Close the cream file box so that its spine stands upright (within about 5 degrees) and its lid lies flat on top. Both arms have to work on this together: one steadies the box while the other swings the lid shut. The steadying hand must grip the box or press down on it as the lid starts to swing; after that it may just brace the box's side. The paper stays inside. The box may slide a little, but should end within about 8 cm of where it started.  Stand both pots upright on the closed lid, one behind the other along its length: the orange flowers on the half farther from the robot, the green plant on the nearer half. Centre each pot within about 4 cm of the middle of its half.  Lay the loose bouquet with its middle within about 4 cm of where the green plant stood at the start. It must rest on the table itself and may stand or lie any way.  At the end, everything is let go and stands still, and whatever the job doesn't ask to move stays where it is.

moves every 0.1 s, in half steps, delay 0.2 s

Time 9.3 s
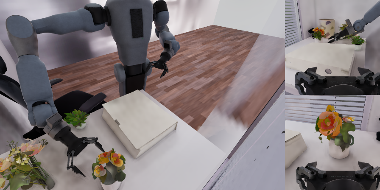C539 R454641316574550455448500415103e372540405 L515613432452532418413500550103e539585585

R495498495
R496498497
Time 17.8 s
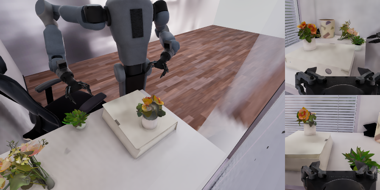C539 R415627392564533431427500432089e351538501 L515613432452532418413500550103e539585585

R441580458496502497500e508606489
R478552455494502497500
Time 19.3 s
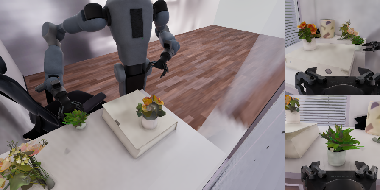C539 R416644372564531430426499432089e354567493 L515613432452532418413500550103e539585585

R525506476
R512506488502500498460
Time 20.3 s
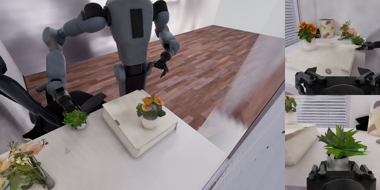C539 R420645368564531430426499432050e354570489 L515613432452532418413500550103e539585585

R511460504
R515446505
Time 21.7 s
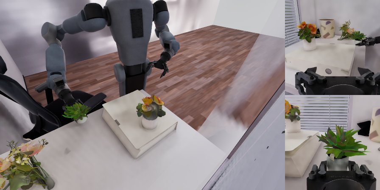C539 R424635370564531430426500432050e353564493 L515613432452532418413500550103e539585585

hold
R509486504
R517472505500498500490
R543450512500488500490
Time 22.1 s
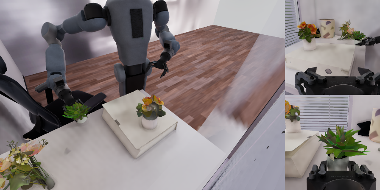C539 R424634370564531430426500433050e353563493 L515613432452532418413500550103e539585585

R560436515500480500490
R589432523498466500490
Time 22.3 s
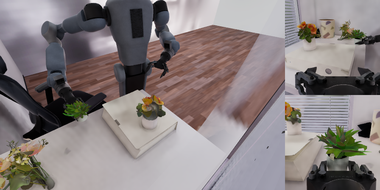C539 R428628371567532433429500429050e352561493 L515613432452532418413500550103e539585585

R603440527500458500490
R610456531500454500490
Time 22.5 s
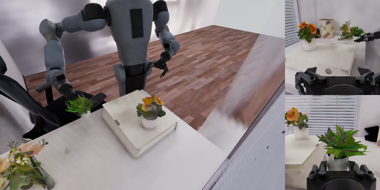C539 R435623373573531439436500423050e351559490 L515613432452532418413500550103e539585585

R611466535498454500490
R612484543500456500490
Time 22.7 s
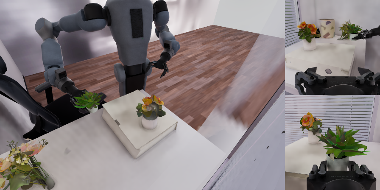C539 R445618376582531451449500414050e349557483 L515613432452532418413500550103e539585585

R611494549500458500490
R610502553500460500490e500494394
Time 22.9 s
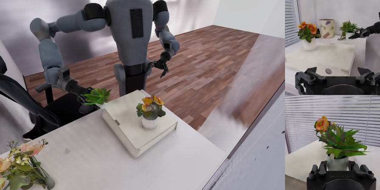C539 R456616379588531464463499407050e347556473 L515613432452532418413500550103e539585585

R610508555500462500490e508486381
R594520550500466500490
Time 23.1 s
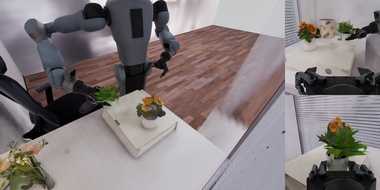C539 R467616384592531477476500403050e347555462 L515613432452532418413500550103e539585585

R580532541500472502490
R545542521500484502490
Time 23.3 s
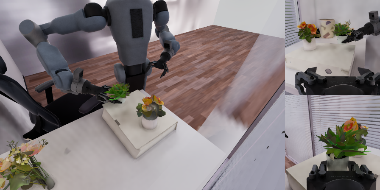C539 R477617390595530489489500401050e349554451 L515613432452532418413500550103e539585585

R519538506500494500490
R504532499
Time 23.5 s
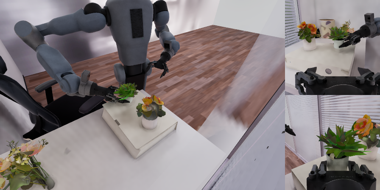C539 R483621393595531496496499400050e350556445 L515613432452532418413500550103e539585585

R500524500
R498514500500500502539
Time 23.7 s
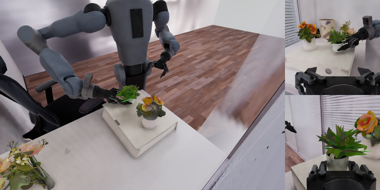C539 R483624393595531496495500400050e352560445 L515613432452532418413500550103e539585585

R496508499500500502539
R498504500500498500535
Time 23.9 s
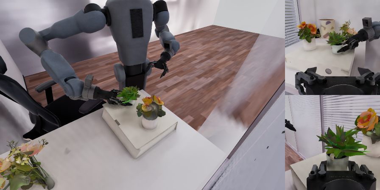C539 R483625393595531496495499400053e352561445 L515613432452532418413500550103e539585585

R498506500500498500516
R498506500
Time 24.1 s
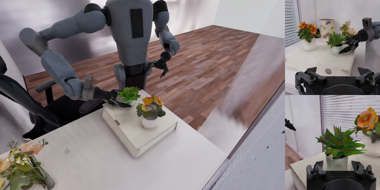C539 R483625393595531496496499400085e352562445 L515613432452532418413500550103e539585585

R498506502
R498504502
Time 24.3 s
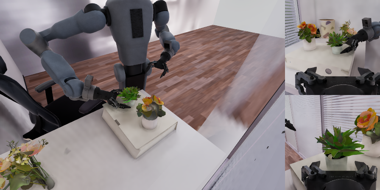C539 R483625392595530496496499400088e352562445 L515613432452532418413500550103e539585585

R498504502
hold
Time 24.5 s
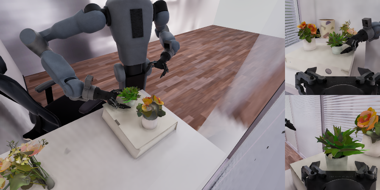C539 R483626393595531496496499400088e352562445 L515613432452532418413500550103e539585585

hold
hold
hold
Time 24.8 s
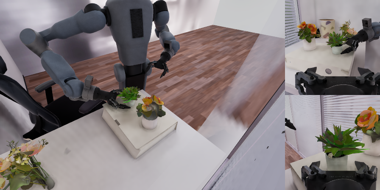C539 R483626393595531496496499400088e352561445 L515613432452532418413500550103e539585585

R484496501
R467492500
R441484499
R420480501
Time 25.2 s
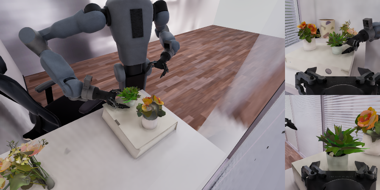C539 R480625393595530496496499400088e351556444 L515613432452532418413500550103e539585585

R408478483501512506500
R403472465502526511500e475522644
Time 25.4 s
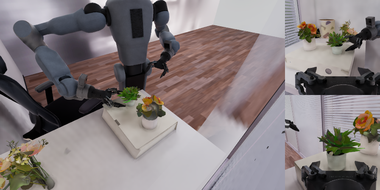C539 R473622392595530496496499400088e349549445 L515613432452532418413500550103e539585585

R403466441502540511505
R414462427502546511505
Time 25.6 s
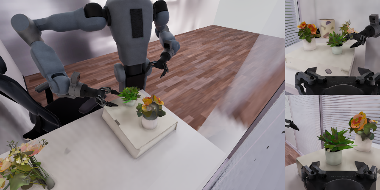C539 R462620389593534488488500401088e347548455 L515613432452532418413500550103e539585585

R419466422502548511506
R421468422502550509500
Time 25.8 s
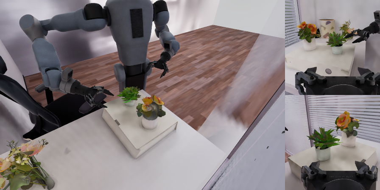C539 R451617380587539470467500405093e346551471 L515613432452532418413500550103e539585585

R421468420502550509505
R421468422504548509500
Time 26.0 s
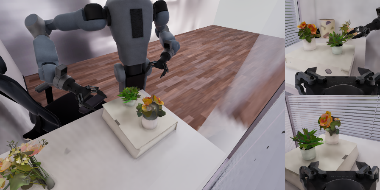C539 R445615374581542459455500411095e347551477 L515613432452532418413500550103e539585585

R421466422505548507505
R421468422505548507500
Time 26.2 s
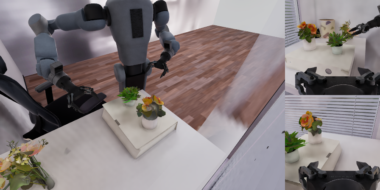C539 R437612366571546446439500421098e347552482 L515613432452532418413500550103e539585585

R423466420505548507505
R426464419505548505500
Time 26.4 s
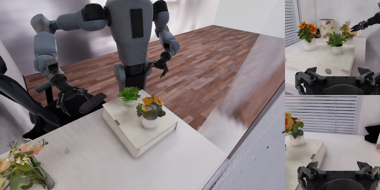C539 R427609356555550433423500436101e348554484 L515613432452532418413500550103e539585585

R428466417505546505500
R430466416507546505500
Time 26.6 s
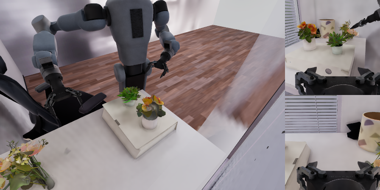C539 R421607349545552427415500448103e348555482 L515613432452532418413500550103e539585585

R433468414507548503500
R431470412506548503500
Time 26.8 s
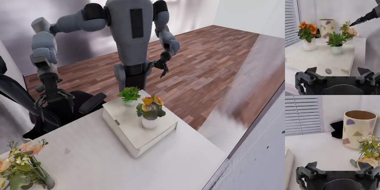C539 R414605341531556423407500463103e348557477 L515613432452532418413500550103e539585585

R441486416506542501500e493458399
R448494417506538501500e494438393
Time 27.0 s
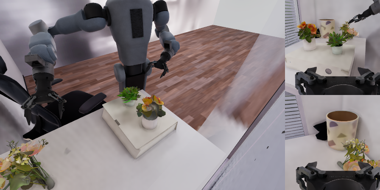C539 R407602332516558420402500480103e347557469 L515613432452532418413500550103e539585585

R465510438506524503500
R480516456502512502500
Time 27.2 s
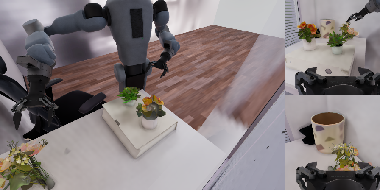C539 R402601323505559420400500494103e347553459 L515613432452532418413500550103e539585585

R488514479
R495504493
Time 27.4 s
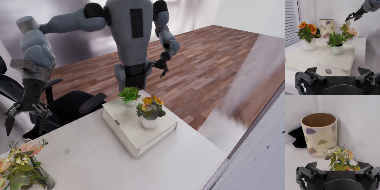C539 R401602318501560420400500499103e347549452 L515613432452532418413500550103e539585585

hold
hold
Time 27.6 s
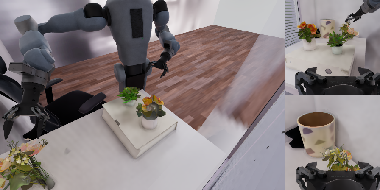C539 R400603317500560420400499499103e347549451 L515613432452532418413500550103e539585585

hold
R498508487
R499516473
R498530457
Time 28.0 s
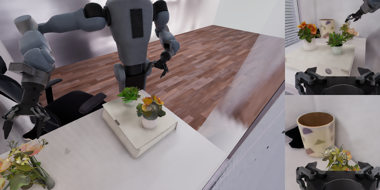C539 R400603317500560420400499499103e347548450 L515613432452532418413500550103e539585585

R498538447
R494538448
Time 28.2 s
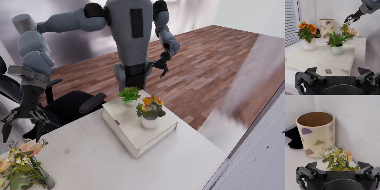C539 R401607311501560420400500499103e349544444 L515613432452532418413500550103e539585585

R492534456
R494528468
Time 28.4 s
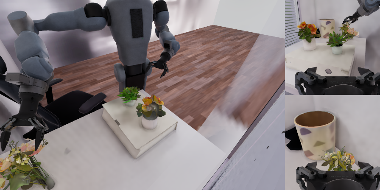C539 R401610306501560420400500499103e350540438 L515613432452532418413500550103e539585585

R495522475
R496514487502500500460
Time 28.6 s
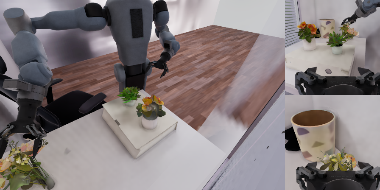C539 R401612303500560420400500499103e352538435 L515613432452532418413500550103e539585585

R497506495502500500460
R500504502500500500460
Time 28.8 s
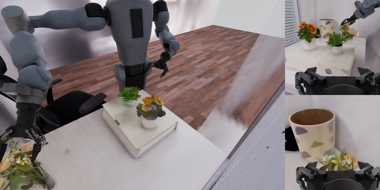C539 R400613301500560420400500499095e352536432 L515613432452532418413500550103e539585585

R502504502500498500460
R502504502502498500460
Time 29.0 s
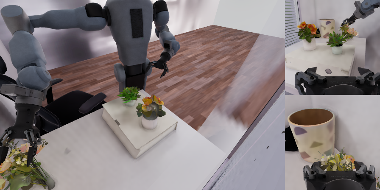C539 R400613301500560420400500499082e353536432 L515613432452532418413500550103e539585585

R500504502502500500460
R499492506
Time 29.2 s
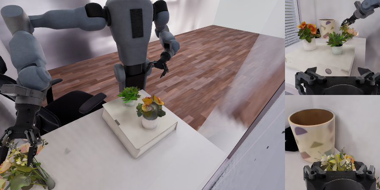C539 R400613301501560420400500499082e353536432 L515613432452532418413500550103e539585585

R502482509
R506462511
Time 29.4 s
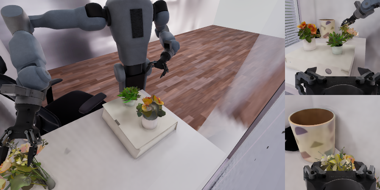C539 R400613302500561421400499499082e352537433 L515613432452532418413500550103e539585585

R512444510
R513446508
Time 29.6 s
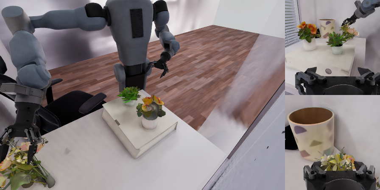C539 R400611303500562421400499499082e351538435 L515613432452532418413500550103e539585585

R511458506
R506476503
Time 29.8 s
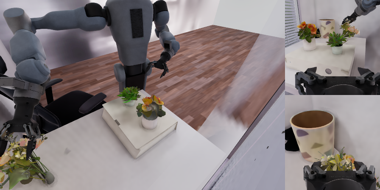C539 R401605305500561421400499499082e350540438 L515613432452532418413500550103e539585585

R504486499
R502494498
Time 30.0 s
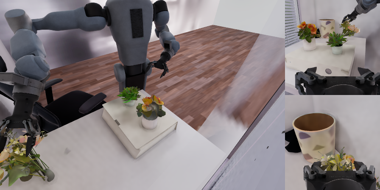C539 R401604305500561421400499499082e350540438 L515613432452532418413500550103e539585585

R502494498
R502494498
